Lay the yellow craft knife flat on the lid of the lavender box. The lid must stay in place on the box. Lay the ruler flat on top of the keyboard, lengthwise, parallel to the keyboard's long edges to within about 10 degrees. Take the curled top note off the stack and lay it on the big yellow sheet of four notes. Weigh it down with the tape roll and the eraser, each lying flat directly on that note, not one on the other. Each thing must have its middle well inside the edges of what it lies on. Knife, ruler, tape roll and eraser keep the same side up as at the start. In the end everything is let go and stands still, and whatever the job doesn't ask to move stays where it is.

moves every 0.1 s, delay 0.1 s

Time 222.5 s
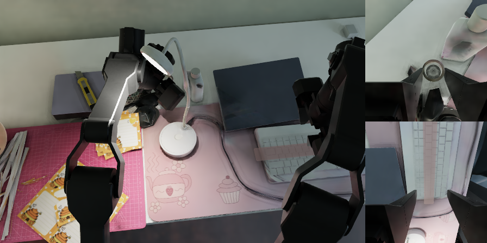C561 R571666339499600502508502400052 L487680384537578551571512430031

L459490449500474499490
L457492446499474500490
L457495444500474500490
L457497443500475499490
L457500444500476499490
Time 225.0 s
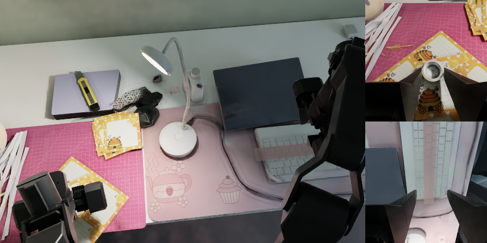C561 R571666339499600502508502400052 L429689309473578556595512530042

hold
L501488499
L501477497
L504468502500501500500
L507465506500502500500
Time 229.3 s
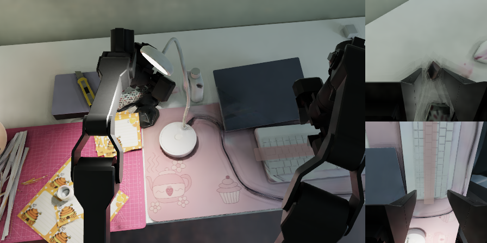C561 R571666339499600502508502400052 L480692397536579550580501440033

hold
hold
hold
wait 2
L499500500500500500475
L499500500500500500475
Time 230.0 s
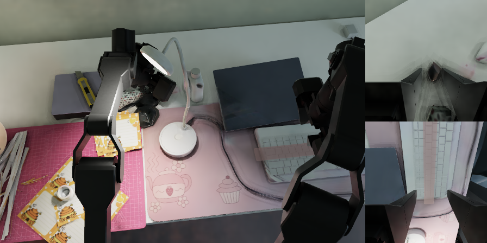C561 R571666339499600502508502400052 L481692397536579550580501440027

L500500500500500500487
L500500500500500500495
L500500500500500500495
L500500500500500500495
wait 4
L499494498
L497489496
L495482493
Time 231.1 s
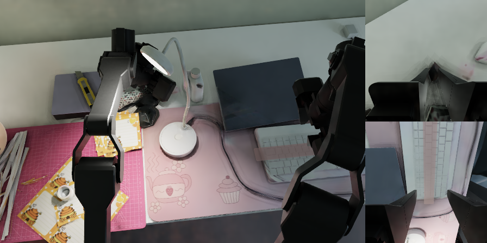C561 R571666339499600502508502400052 L480691397536579550580501440014

L494477492
L495478492
L496482493
L497490496
L499497498
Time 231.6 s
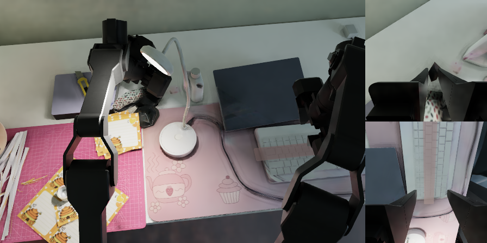C561 R571666339499600502508502400052 L478681394536579550580501441014

hold
hold
hold
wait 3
L494498487500496500490
L487496474500491500490
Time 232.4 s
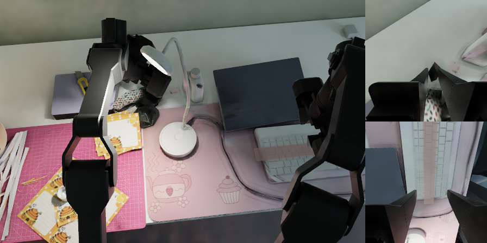C561 R571666339499600502508502400052 L478681392536579550581501441014

L479496459500486500490
L474494449500483499490
L472495442500482499490
L471496439499481500490
L470498438499482500490
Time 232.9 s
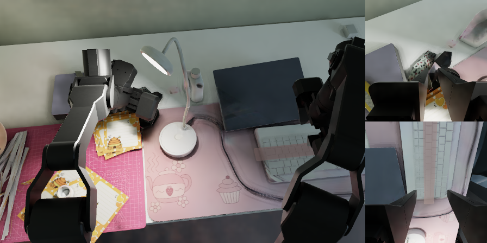C561 R571666339499600502508502400052 L466678369522579557593501463014

L470500438500482500490
L471501438500483500490
L471502438500483500490
L471502438500484500490
L472504438500484500490
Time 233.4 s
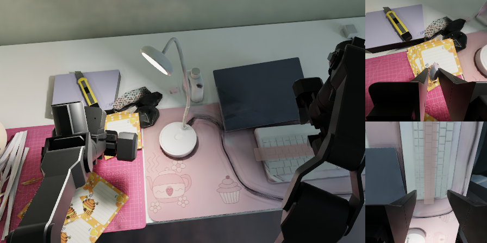C561 R571666339499600502508502400052 L451677338504579561600501492014

L474505443500486500490
L475506447500487500490
L479505453500489500490
L481505457500490500490
L485511466500492500490
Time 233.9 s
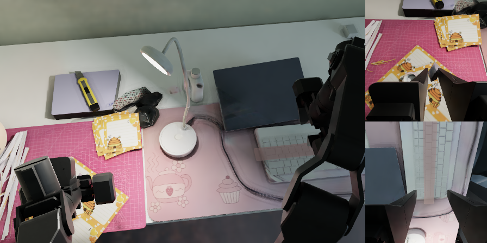C561 R571666339499600502508502400052 L438679312490579560599501516014

L487518473499494500490
L493522484499497500490
L497522493
L500517499
L500513499
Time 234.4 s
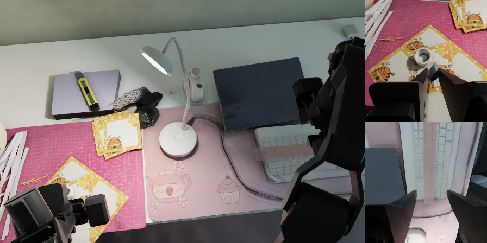C561 R571666339499600502508502400052 L434687303485579559597501522014

L500507500
L500503500
hold
hold
L499500500500499500522
L500500500500500500522
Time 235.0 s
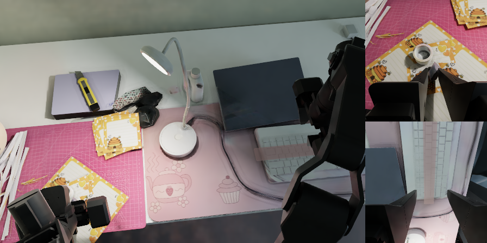C561 R571666339499600502508502400052 L434690303485579559597501522014

L500500499500500500519
hold
L501490499
L501480498
L501467496
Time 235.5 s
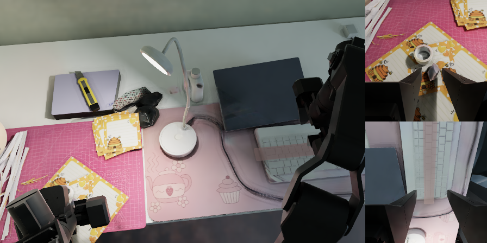C561 R571666339499600502508502400052 L434688302485579559597501523034

L501459496
L501456495
L501458494
L501466495
L501473497
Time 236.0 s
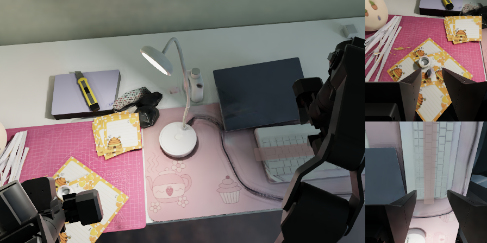C561 R571666339499600502508502400052 L434669300485579559597501523034

L500486498
L500495499
hold
hold
hold
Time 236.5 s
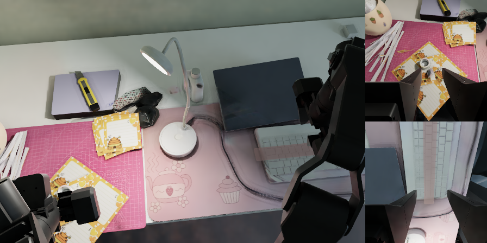C561 R571666339499600502508502400052 L434664300485579559597501523034

hold
hold
hold
hold
hold
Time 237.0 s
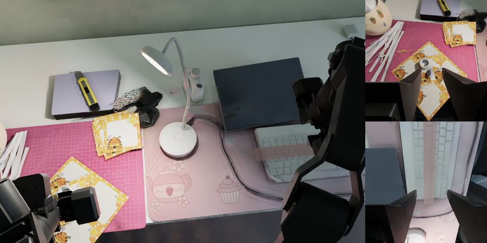C561 R571666339499600502508502400052 L434664300485579559597501523034

hold
hold
hold
hold
hold
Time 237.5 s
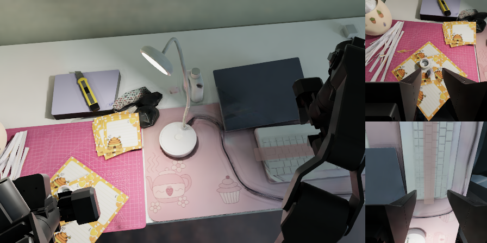C561 R571666339499600502508502400052 L434664300485579559597501523034

done
